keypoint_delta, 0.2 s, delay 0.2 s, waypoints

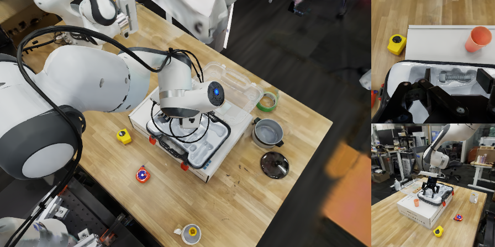R -72 829 486, -47 82 34, 59 1 81, 78. Camera 1001, 1 89 45, 100 -1 0

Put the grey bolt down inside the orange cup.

R499496500523501529481499471
